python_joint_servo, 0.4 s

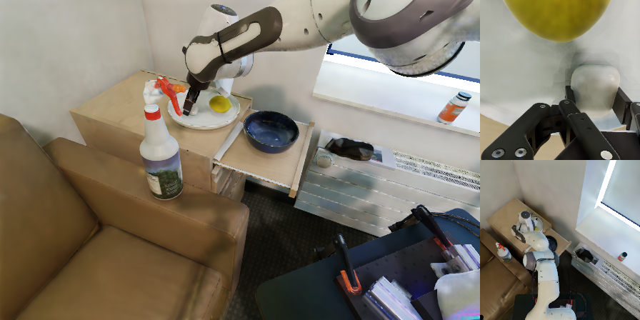R joints 5 77 27 -54 -19 145 -44, 787 322 25, 23 30 -93, -89 45 -8, 44. Camera 62 417 484, 66 -28 -70, -33 -94 7
arm.servo_j([0.091, 1.349, 0.469, -0.935, -0.334, 2.530, -0.768])
arm.gripper.move(0.044)

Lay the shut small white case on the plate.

arm.servo_j([0.085, 1.346, 0.473, -0.944, -0.330, 2.529, -0.769])
arm.gripper.move(0.061)
